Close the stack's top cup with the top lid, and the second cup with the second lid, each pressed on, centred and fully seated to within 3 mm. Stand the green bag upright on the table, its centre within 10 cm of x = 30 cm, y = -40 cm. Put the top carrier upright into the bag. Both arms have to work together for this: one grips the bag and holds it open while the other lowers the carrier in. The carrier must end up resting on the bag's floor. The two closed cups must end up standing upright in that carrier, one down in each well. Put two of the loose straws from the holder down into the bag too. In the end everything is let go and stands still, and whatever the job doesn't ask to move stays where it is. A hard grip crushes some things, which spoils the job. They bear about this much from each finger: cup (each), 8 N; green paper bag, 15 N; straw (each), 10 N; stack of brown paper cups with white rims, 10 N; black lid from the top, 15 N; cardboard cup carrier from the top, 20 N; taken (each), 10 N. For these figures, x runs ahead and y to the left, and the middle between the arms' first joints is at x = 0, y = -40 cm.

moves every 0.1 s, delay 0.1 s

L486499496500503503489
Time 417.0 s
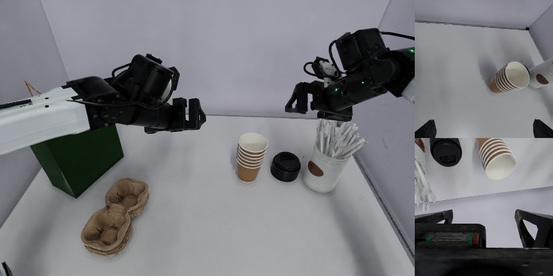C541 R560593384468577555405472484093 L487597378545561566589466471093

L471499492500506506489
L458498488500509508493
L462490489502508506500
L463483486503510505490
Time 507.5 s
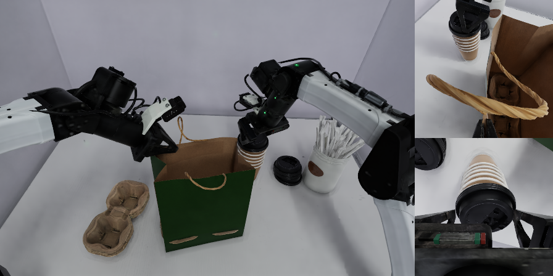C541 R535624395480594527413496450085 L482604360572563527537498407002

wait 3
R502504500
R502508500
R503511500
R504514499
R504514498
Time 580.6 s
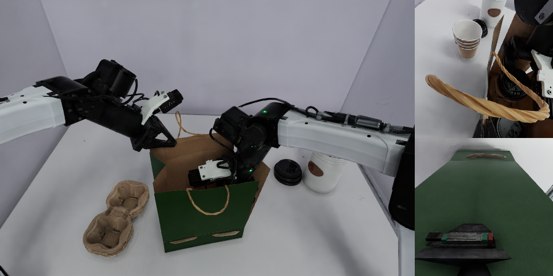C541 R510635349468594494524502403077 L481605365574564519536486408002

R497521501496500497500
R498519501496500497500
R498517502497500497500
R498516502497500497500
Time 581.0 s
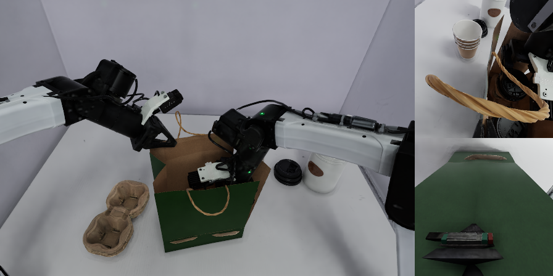C541 R510637349469595493524501403077 L481605365574564519536486408002

R498516502497500497500
R498516502497500497500
R498514501497500498500
R501510500498500498500
R502509499
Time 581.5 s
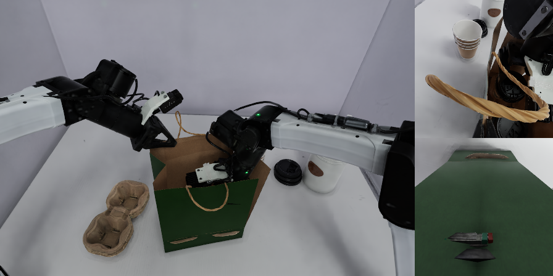C541 R509638349469595491525499403077 L481605365574564519536486408002

R502509500
R501504499499500499500
R500499499500500500500
R500499499500500500509
R500499499500500500509
R500499499500500500507
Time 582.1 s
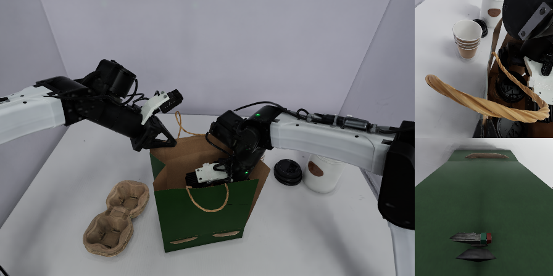C541 R509639349469595491525499403081 L481605365574564519536486408002

R500498499
R500497500
R500497500
R500483500
R500469500
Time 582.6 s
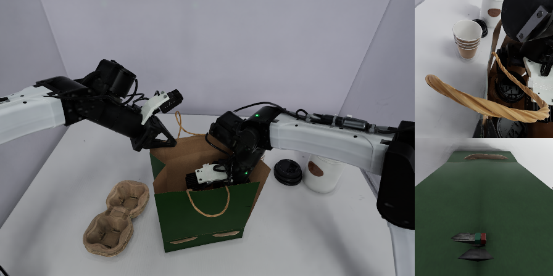C541 R509639349469595491525498403084 L481605365574564519536486408002

R500470500
R499477500
R501491498
R501495498
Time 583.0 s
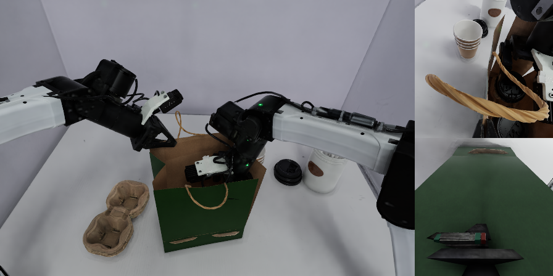C541 R509633349469595491525499403084 L481605365574564520536486408003

R500494500
R499494502
R499494502
R499494502
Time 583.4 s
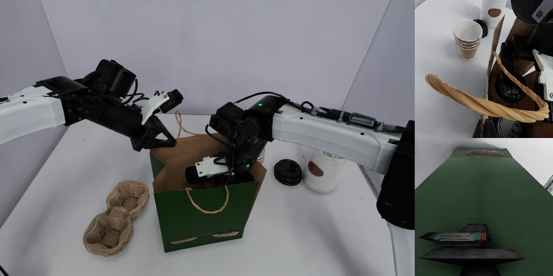C541 R510633349470595490525498403084 L481605365574564520536486408003

R498495502
R499496501
R499497501
R499498501
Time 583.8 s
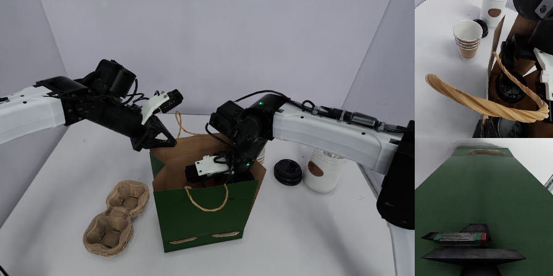C541 R509632349470595490525498403084 L481605365574564520536486408003

R499498501
R499498501
R499498501
R499498501
R499498501
R499498501
R500498501
hold
R500499500500500501490
R500499500500500501490
R501499500500500500493
hold
